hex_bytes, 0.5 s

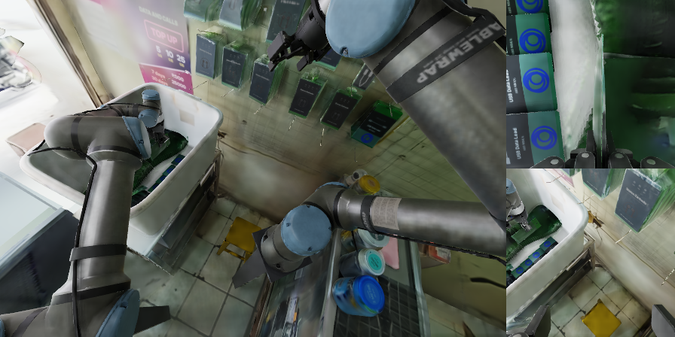R 129 227 515, -20 88 43, 92 2 40, 88. L -395 894 759, -6 99 -14, -91 0 40, 9. Camera 663, 15 80 59, 98 -19 0

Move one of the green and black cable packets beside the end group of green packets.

8008008008008008000037F9801826800800800FFB
